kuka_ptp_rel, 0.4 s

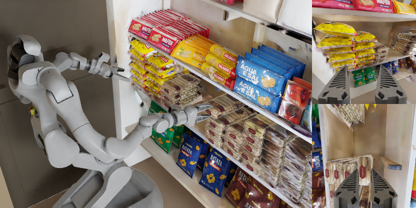R joints -75 -53 -30 -106 -37 -30 6, 475 -317 210, 98 1 -21, 21 1 98, 48. L joints 98 17 -17 -134 -10 58 -25, 329 276 189, 86 -23 -45, -26 -96 0, 119. Base. Camera -624 -1431 1308, 47 68 -56, 82 -57 0

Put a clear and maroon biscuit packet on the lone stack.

R: PTP_REL {A1 3.00, A2 4.37, A3 -4.75, A4 -2.31, A5 -4.88, A6 -4.93, A7 3.32}
R: GRIP(43.0)
